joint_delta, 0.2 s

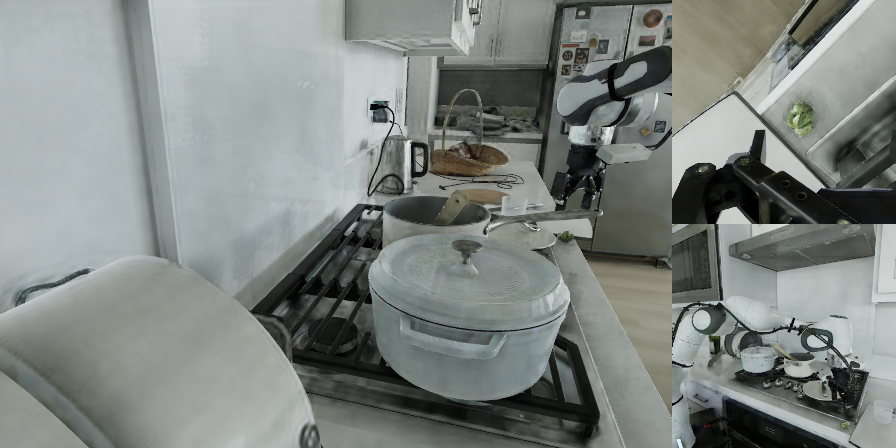R joints -24 29 -21 -82 12 114 -24, 546 -460 86, 4 -2 -100, 39 92 -1, 87. Camera 286 701 400, 63 -71 -32, -75 -66 0

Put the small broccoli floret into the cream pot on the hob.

R484532505546514492489500
